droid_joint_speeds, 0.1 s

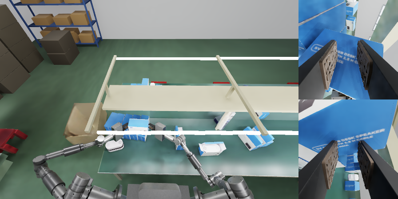R joints 123 -102 -101 -84 45 34 -99, 552 51 292, 61 75 -25, 39 -2 92, 25. L joints 60 41 -38 -111 -149 -19 -25, 556 265 292, 74 -60 -30, 37 -1 93, 24. Camera -63 32 1364, 66 2 -75, 2 -100 -1

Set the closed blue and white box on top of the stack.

[0.53, 0.11, 0.02, 0.69, 0.31, -0.18, -0.13, 0.69, -0.44, 0.16, 0.12, 0.64, -0.12, 0.37, -0.09, 0.69]
